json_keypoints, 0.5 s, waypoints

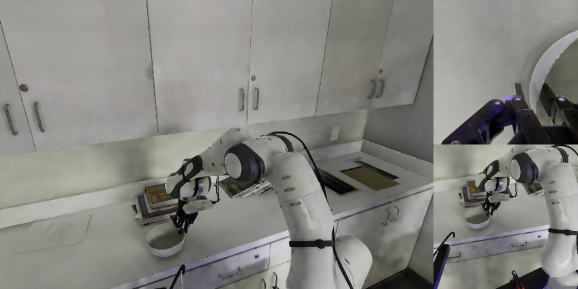R 649 23 52, -2 19 -98, 2 98 18, 26. Camera -178 493 837, 73 -59 -36, -63 -78 0
{"arm": {"points": [651.5, 0.9, 169.7, 648.2, 0.4, 47.5, 649.0, 45.9, 56.1]}}

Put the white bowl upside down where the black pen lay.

{"arm": {"points": [653.2, 5.1, 168.6, 653.0, 17.9, 48.9, 653.5, 37.6, 52.7]}}
